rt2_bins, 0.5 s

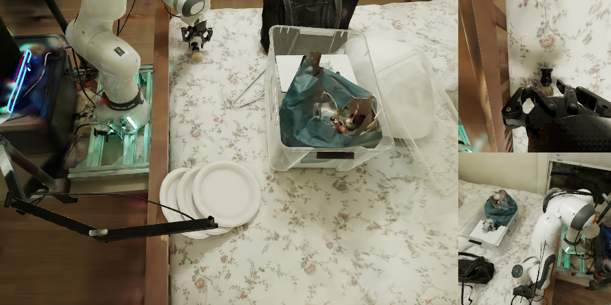R 251 396 40, -17 -1 -99, 98 11 -17, 58. Camera 310 -715 1068, 4 46 -89, 100 -8 1

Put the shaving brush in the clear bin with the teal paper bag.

0 127 127 120 128 128 128 216
